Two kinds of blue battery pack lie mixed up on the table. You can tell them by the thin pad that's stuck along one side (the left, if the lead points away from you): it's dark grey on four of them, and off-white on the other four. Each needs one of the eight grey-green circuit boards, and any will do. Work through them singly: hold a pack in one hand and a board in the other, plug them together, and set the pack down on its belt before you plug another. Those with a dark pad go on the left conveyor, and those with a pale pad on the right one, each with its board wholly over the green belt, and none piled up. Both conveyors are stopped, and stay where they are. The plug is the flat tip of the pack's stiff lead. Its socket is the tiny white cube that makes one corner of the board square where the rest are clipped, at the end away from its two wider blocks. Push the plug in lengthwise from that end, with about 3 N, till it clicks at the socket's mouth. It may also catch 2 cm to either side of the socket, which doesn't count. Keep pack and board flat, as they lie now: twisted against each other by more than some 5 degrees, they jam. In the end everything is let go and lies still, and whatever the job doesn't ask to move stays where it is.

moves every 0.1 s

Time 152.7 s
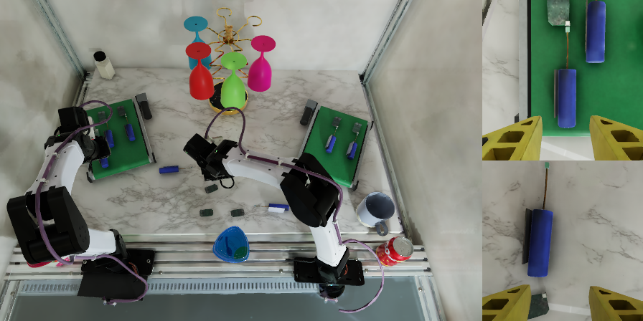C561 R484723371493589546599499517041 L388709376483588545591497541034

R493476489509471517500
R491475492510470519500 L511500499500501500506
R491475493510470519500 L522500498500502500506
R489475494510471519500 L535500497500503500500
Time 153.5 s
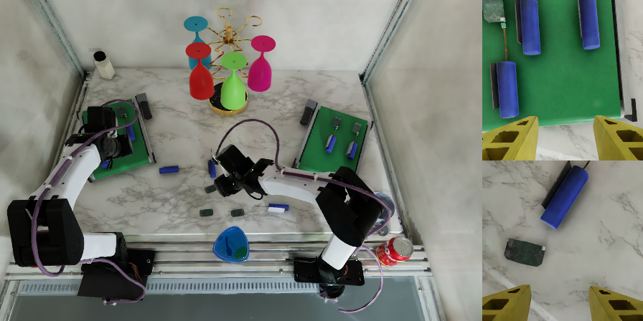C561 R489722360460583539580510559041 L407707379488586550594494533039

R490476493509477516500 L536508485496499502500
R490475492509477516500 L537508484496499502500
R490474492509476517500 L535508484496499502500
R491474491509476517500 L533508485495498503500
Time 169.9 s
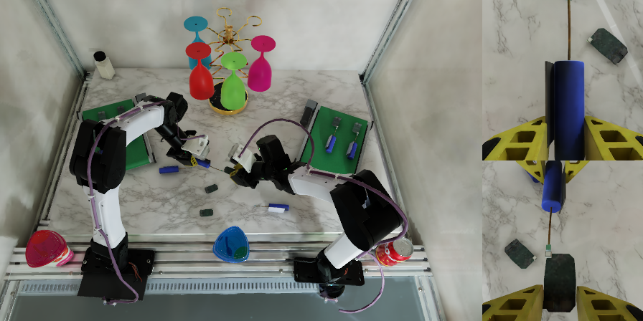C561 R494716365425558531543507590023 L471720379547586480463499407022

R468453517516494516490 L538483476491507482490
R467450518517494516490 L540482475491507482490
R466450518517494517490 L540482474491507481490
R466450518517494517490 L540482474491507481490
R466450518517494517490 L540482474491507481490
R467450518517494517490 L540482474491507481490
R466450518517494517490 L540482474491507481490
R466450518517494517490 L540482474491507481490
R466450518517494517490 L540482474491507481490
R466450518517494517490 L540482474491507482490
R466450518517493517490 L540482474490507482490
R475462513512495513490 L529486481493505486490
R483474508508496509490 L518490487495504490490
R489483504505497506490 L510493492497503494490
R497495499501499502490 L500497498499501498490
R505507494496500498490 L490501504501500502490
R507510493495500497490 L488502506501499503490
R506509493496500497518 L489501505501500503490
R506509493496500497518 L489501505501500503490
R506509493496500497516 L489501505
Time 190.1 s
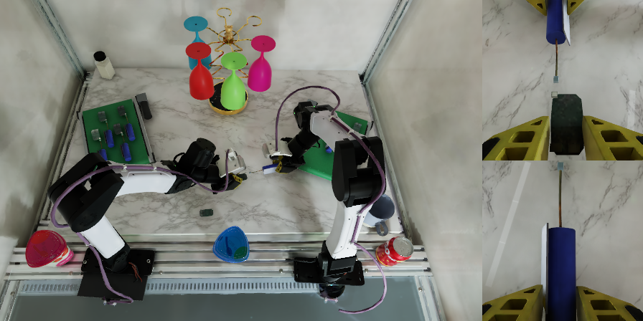C561 R529720368446582480476508597022 L503716364577560521530495405023

R491499495501504501490 L501498500
R493499496502504501490 L501497501
R493497497503502502490 L502497501
R494495500504501502490 L503494502502500498490
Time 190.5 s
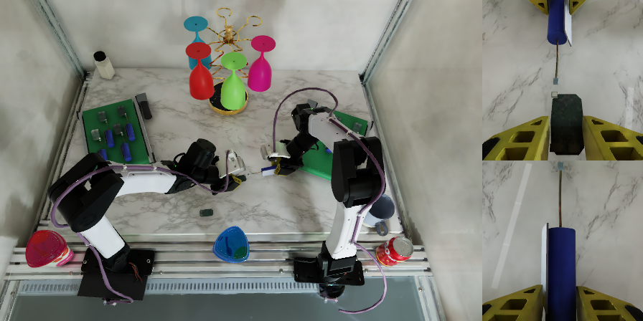C561 R528721367447582480479510597022 L503717363576561520530494405023

R495494500504500503490 L504493503502501497490
R495494500505500503490 L504493503502501497490
R495494500505500503490 L504493502502501497490
R495494500504499502490 L504494502502501497490
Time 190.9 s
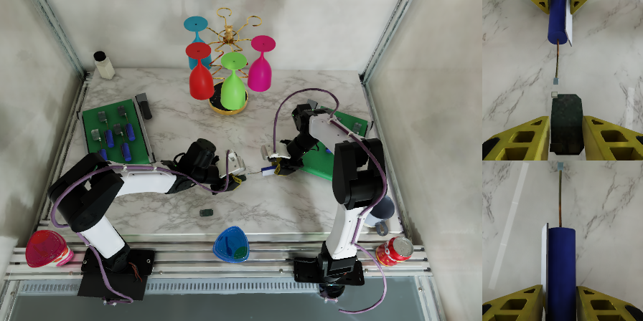C561 R529721367446582482480508598022 L503717363576561520530494405023

R495495501502499502490 L503494502502501497490
R495497500 L503495501
R495497500 L503495501
R495498500 L503496501
R495498500 L502496501
R489496497500499505490 L507489502503502495490
R484494494499498507490 L513482503505503493490
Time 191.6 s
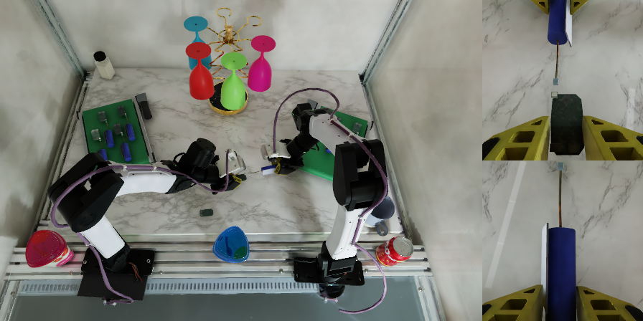C561 R528720367447583483479506598022 L503717364577561521530494405023

R478492491497497510490 L518475504507504490490
R474490489496497512490 L522470504508505488490
R472490488495497513490 L523468504509505487490
R469489487495496514490 L526464505510506486490
R466488485494496515490 L529460506511507485490
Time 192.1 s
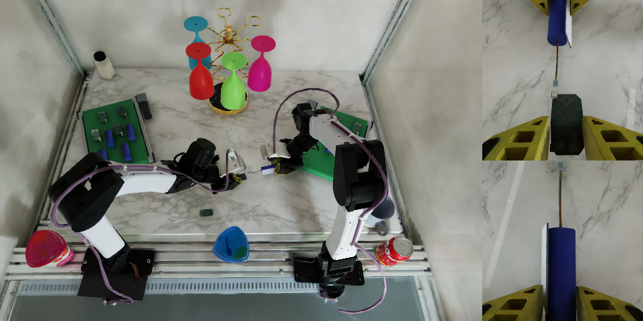C561 R528720368447583484479505598022 L503717364577561521530495405023

R464487484494496516490 L530458506511507484490
R463486484494495517490 L532455506512507483490
R461485483494495518490 L533452506513508482490
R459484482494494519490 L535450506513508481490
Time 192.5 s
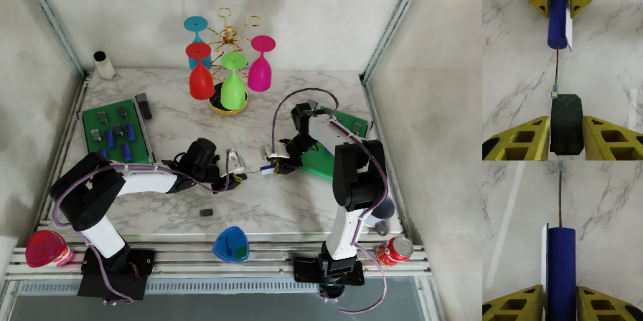C561 R528720368447583484480506598022 L503717364577560521530495405023

R458484482494494520490 L535447506513508481490
R458484482493494520490 L536446506513508480490
R458483482493494521490 L536446506514508480490
R458483482493494521490 L536446506513508480490
R457483482493494521490 L536446506513508480490
R457483482493494521490 L536446506514508480490
R457483482493494521490 L535446506514508480490
R457483481493494521490 L535446506513508480490
R457483482493494521490 L535446506513508480490
R457483481493494521490 L535445506513508480490
R465486485494495518490 L529454505511506484490
R472489488496496514490 L522463504509505487490
R480491491497497511490 L516472502506503490490
R487494494498498508490 L510481501504502493490
R497497498499499504490 L501493499500500498490
R507501502500500499490 L492505497497498502490
R510502503501501498490 L490508496496498504490
R509502503 L490508496496498503518
R509502503 L491508496496498503518
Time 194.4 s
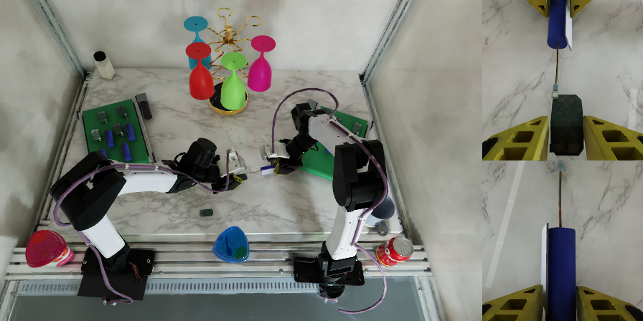C561 R528720367446583484480506598022 L504717364577560521529495405032

R509502503 L491508495496498503516
R511503503501500497490 L491508494496498504500
R512505503501500496490 L487501494496498504500
R513505503501500495490 L483494494496498504500
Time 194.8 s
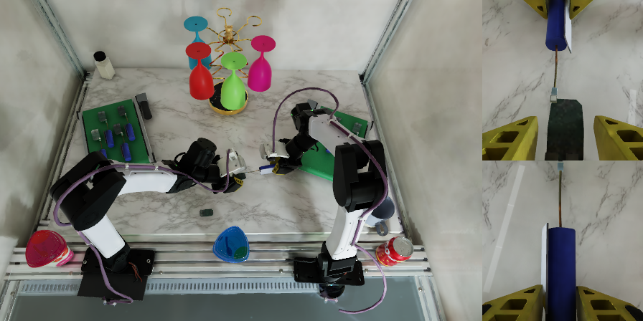C561 R527719367445582484480505598022 L504717364577560521529495405040

R520504504500500497490 L478481491496498504500
R527502505499499499490 L474470490496499504500
R531500506499505499490 L466481495496500508500
R530497505497511499490 L460496500495501512500
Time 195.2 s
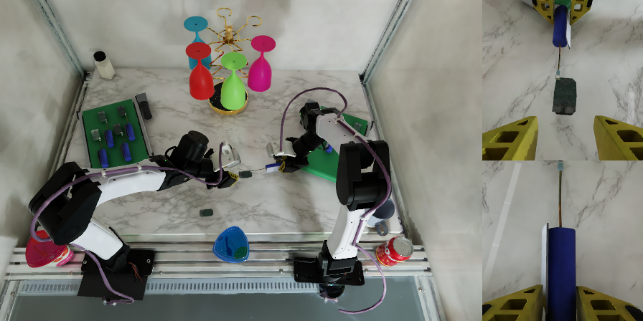C561 R532719369444582486481504598022 L500707364578559522530495405040

R523496502497515499490 L451513502493503518500
R518494499497517499490 L446520500492505521500
R516494498497519499490 L446518498492507521500
R514495501497520500490 L447516496493508521500
